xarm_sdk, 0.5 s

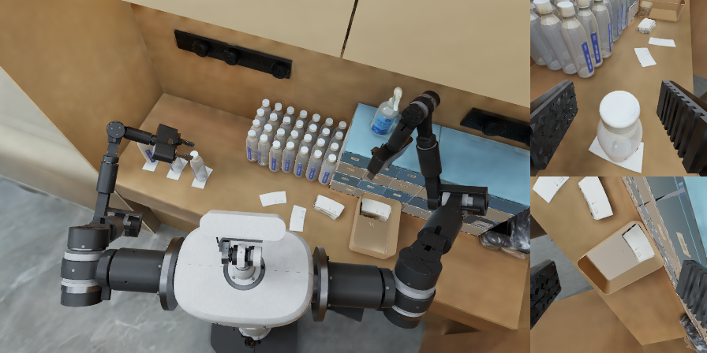R 424 -418 359, -4 1 -100, 67 -74 -3, 80. L 535 288 227, 5 -87 -50, -100 -6 0, 54. Camera -155 -48 1346, 47 2 -88, 7 -100 1
right.set_servo_cartesian([424.0, -417.6, 359.2, -178.0, 1.6, 42.3])
right.set_gripper_position(850)
left.set_servo_cartesian([535.2, 287.8, 226.8, 179.7, -60.2, -86.3])
left.set_gripper_position(578)

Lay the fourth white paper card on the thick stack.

right.set_servo_cartesian([422.9, -419.4, 358.3, -178.0, 1.6, 42.3])
left.set_servo_cartesian([535.2, 297.3, 246.8, 179.3, -59.9, -85.8])
left.set_gripper_position(565)
